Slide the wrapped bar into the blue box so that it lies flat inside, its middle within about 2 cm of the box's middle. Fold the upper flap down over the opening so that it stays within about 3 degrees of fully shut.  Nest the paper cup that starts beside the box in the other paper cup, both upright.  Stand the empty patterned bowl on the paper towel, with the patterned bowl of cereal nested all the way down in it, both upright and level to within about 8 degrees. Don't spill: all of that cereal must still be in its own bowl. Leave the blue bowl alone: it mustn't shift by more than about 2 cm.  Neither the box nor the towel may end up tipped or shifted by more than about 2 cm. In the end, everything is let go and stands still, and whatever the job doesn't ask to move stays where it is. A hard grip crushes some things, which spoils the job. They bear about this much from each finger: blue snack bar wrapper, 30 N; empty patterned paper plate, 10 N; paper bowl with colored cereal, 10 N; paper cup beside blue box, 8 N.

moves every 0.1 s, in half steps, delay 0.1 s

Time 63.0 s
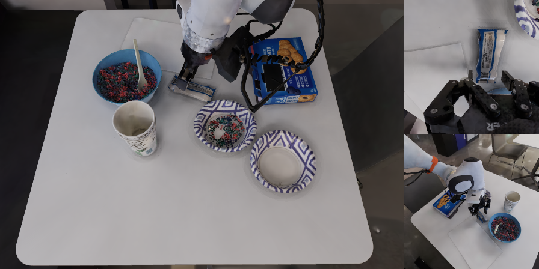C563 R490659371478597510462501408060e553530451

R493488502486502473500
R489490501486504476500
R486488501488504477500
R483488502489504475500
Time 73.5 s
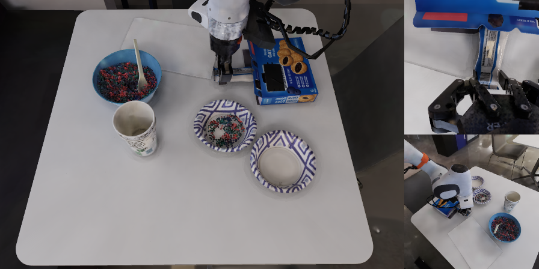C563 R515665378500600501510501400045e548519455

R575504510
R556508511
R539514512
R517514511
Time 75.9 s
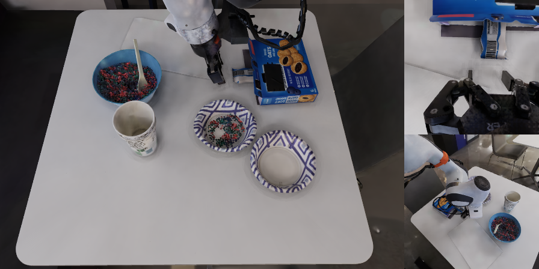C563 R514666381535594505507503400059e528519452

R517498483499498455464
R518510481498498465475
R521516481498498475485
R523512482497496482495
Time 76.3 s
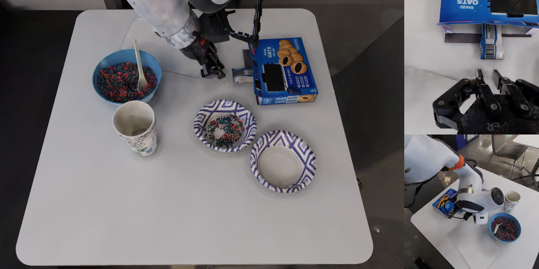C563 R515665381553585505506503400024e519522451

R520506483496496486500
R514500483496498489500
R510496485495498491500
R507496488496498492500
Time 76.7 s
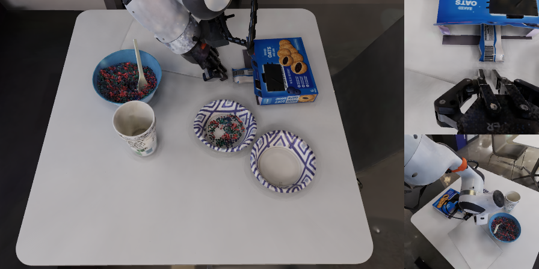C563 R516667381555583506507503400022e518524450

R507496488496498492500
R505498491498498493500
R502498494
R501500496
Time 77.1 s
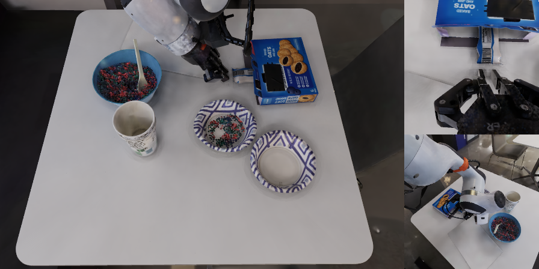C563 R517666380558581505507501400022e518525449

hold
hold
hold
hold
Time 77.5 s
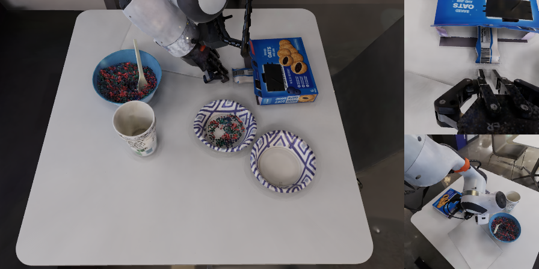C563 R517666379559581505508501400022e517526449

hold
R514494502501500493500
R530490499500500484500
R541490498501500480500
R543494499501500477500
R543498502501500477500
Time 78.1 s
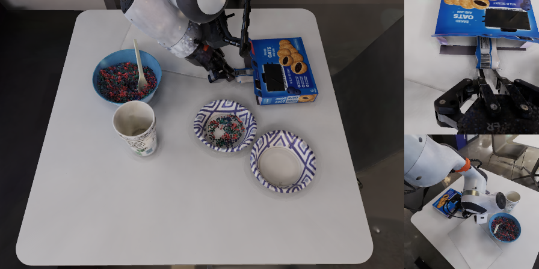C563 R522665379564577506508501400022e516526449

R543500502501500477500
R543502502502500478500
R544502500501500480500
R531502500502500486500
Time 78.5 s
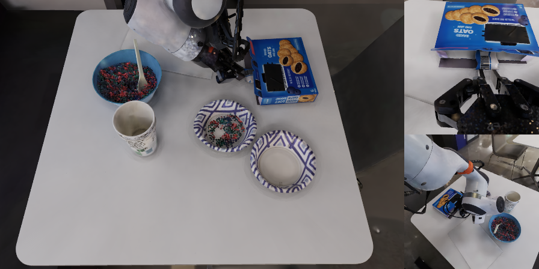C563 R529664380572569507508501400022e514529448

R528502500501500490500
R524502502
R524500502
R519500503
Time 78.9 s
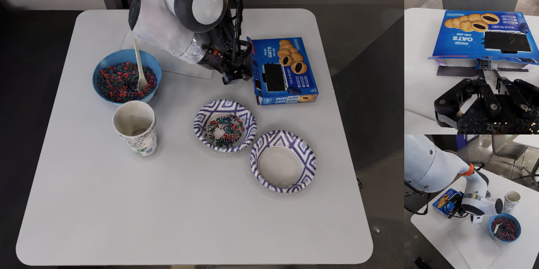C563 R533664380576565507509501400022e514530448

R517500504
R516502506
R518502507
R519504508
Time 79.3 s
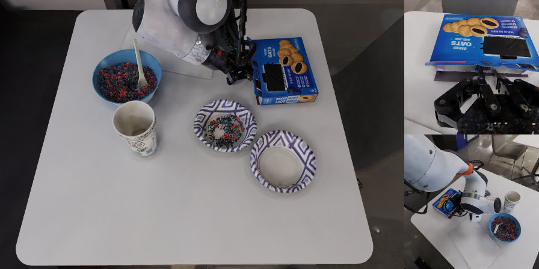C563 R536664379577564507509500400022e514530447

R516504508
R511506509
R507506511
R504506511
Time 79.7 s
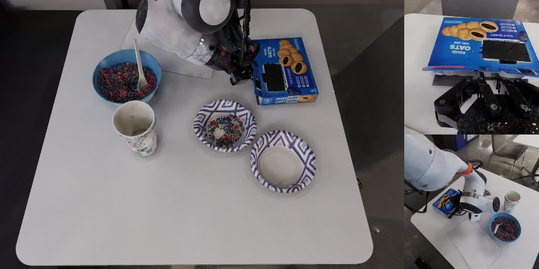C563 R538664379577563507509500400022e514530447

R501506511
R501506511
R501506508
R499502507
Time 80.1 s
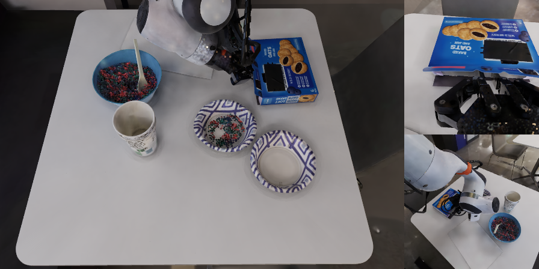C563 R538664380577563507509500400022e515530447

R499498504
R497494503
R497492500
R496492499
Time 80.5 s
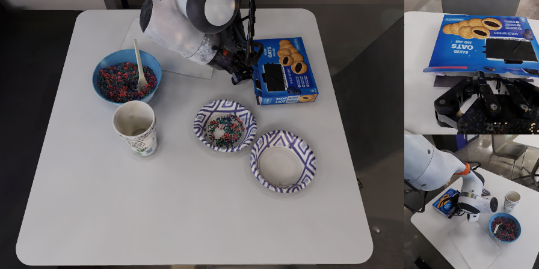C563 R539665381576564507509501400022e515530447

R497494500
hold
hold
hold
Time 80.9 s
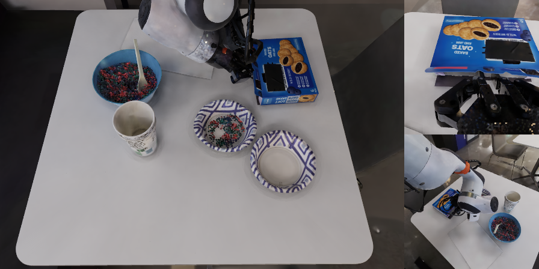C563 R538664380576565507508500400022e515529448

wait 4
R488500498
R478498498
R461492496
R447484495
R442468488
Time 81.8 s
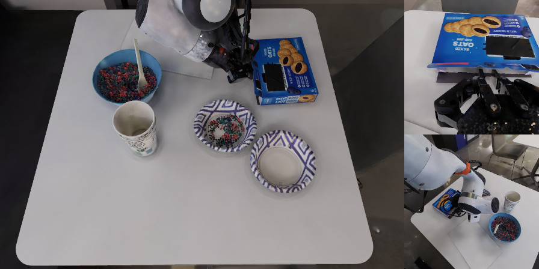C563 R535664381575566506507501400022e515528448

R443452484
R454438483499496494500
R468430486501496496500
R486430488503494497500
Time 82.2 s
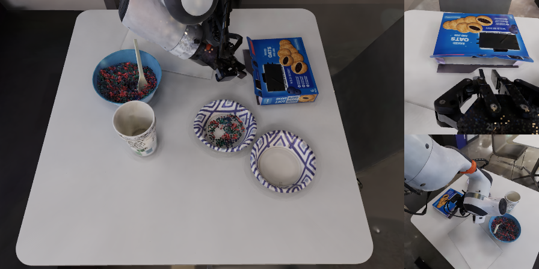C563 R528659377576565503505499400022e513527449

R502432491506494499500
R520446498506494499500
R534460503507494501500
R548478511507494501500
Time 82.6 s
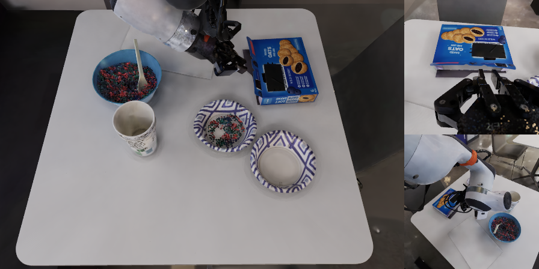C563 R528650374577564502505497400022e513523451

R557490519507494501500
R551502520507494501500
R544508516
R527514512
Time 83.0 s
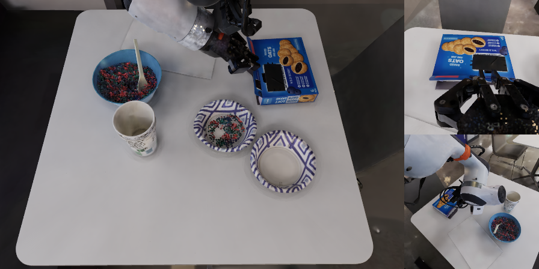C563 R536648375577564505508499400022e516521452

R512518507
R499524504501502506500
R489530501501502508500
R483532499501500511500
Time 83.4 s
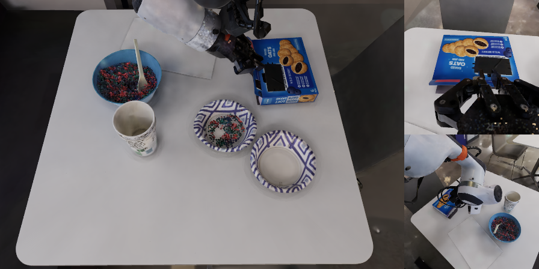C563 R538650376576565506508500400022e517521451

R477534496500500513500
R473538498500498516500
R472542500500498516500
R472546503502496517500
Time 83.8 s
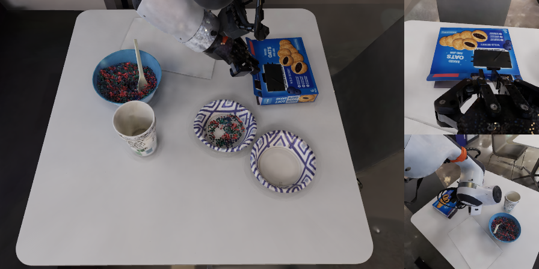C563 R536653375573568504506499400022e517521451

R473548504502494517500
R478550505503494518500
R483552504503494518500
R491548505503494515500
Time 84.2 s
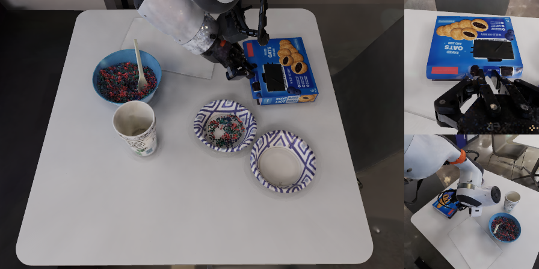C563 R533658375569573503505499400022e518523451

R493546505504494511500
R498538506504494508500
R499532507503494505500
R502524504503494505500
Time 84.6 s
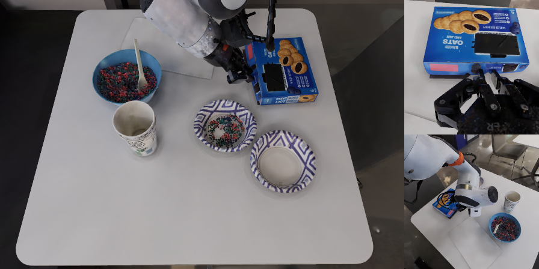C563 R534662376566575503505499400022e520524450

R506520502502494504500
R509518502502496504500
R512516502502496504500
R512516502
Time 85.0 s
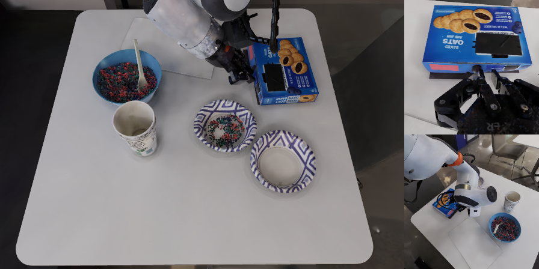C563 R535663376565576504506499400022e521524449

R513514503
R512512502
R512512502
R512512502
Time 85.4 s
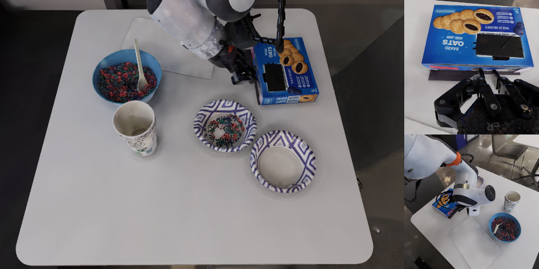C563 R536663376565576504507499400022e522524449

R512510502
R512510502
R513510500
R513508500
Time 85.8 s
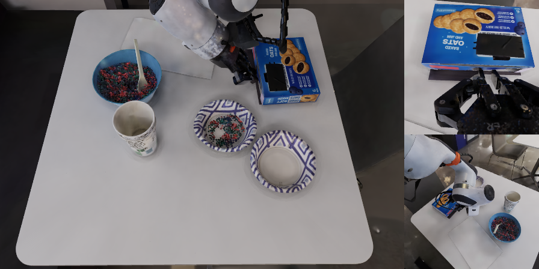C563 R537663376564576504507500400022e522524449

R510508501
R510508501
R507508501
R506506499
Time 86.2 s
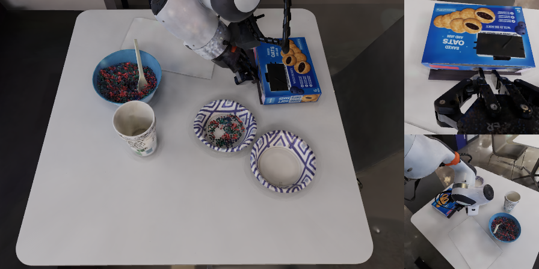C563 R538664376564577505508500400022e522524449

R506506499
R506506499
R506506499
R503506500
R497504500
R494504501
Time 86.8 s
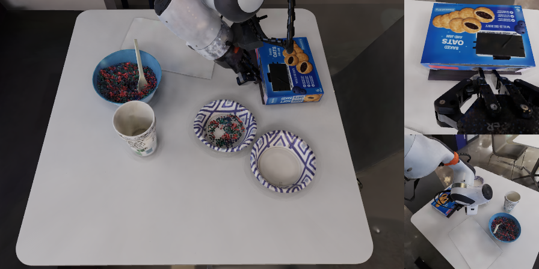C563 R539664376564577504507500400022e523524449

R494504501
R494502501
R496502499
hold
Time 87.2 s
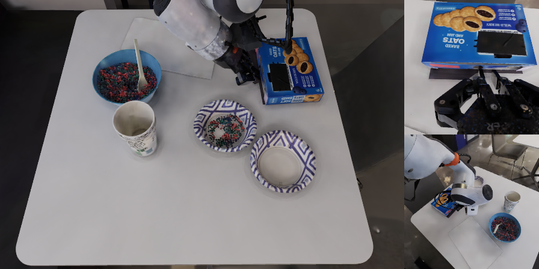C563 R539664377564577505507500400022e522525449

hold
R501500496
R501500496
hold
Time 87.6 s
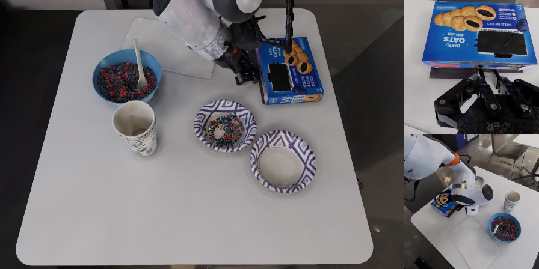C563 R538664377564577505507500400022e522525449

hold
hold
hold
hold
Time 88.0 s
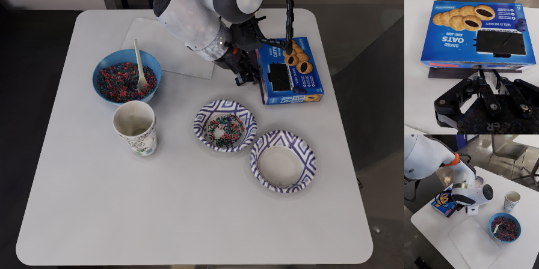C563 R538665376564577505507500400022e522525449

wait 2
R489480501
R477460499500498500500
R474444494498486506500
R475428492494472510500
R486424491493462515500
R496428492492458519500
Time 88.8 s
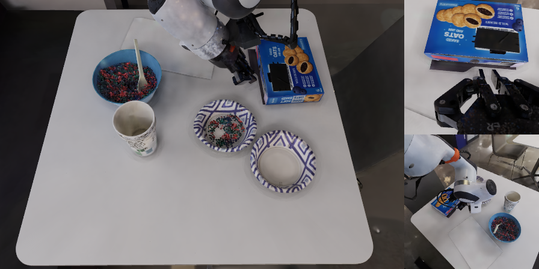C563 R534660374560579508515499401022e522523450

R504438493490454521500
R507446495492452522500
R509452495492452522500
R508456494490450521500
